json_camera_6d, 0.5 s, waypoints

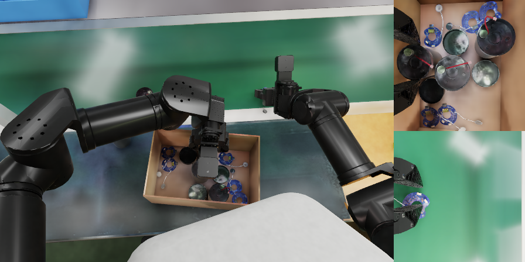R 251 -148 983, -3 -26 96, 100 -4 2, 29. L 35 58 820, 0 37 93, -100 -8 4, 59. Camera 861, 0 -38 -93
{"right": {"position": [0.251, -0.148, 0.983], "rotation": [-0.034, -0.964, -0.264, 0.999, -0.042, 0.025], "gripper": 0.029}, "left": {"position": [0.035, 0.058, 0.820], "rotation": [-0.086, 0.925, -0.370, -0.996, -0.078, 0.035], "gripper": 0.059}}

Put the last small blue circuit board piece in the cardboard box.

{"right": {"position": [0.252, -0.144, 0.985], "rotation": [-0.040, -0.966, -0.255, 0.999, -0.046, 0.020], "gripper": 0.028}, "left": {"position": [0.036, 0.062, 0.825], "rotation": [-0.095, 0.921, -0.379, -0.995, -0.087, 0.039], "gripper": 0.051}}
